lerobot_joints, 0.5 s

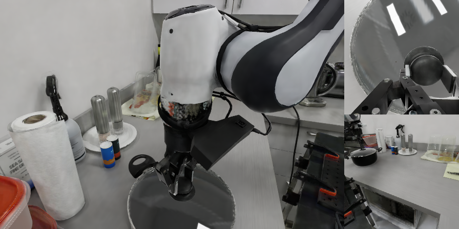R joints 26 25 19 -118 -15 140 62, 415 420 152, 0 0 -100, 12 99 0, 46. Camera 242 673 486, 55 -69 -47, -78 -63 1
{"j1.pos": 26.1, "j2.pos": 24.6, "j3.pos": 19.3, "j4.pos": -118.3, "j5.pos": -14.7, "j6.pos": 140.5, "j7.pos": 62.2, "grip.pos": 52}

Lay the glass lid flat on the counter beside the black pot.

{"j1.pos": 25.2, "j2.pos": 18.9, "j3.pos": 20.7, "j4.pos": -118.0, "j5.pos": -11.3, "j6.pos": 134.9, "j7.pos": 59.9, "grip.pos": 6}
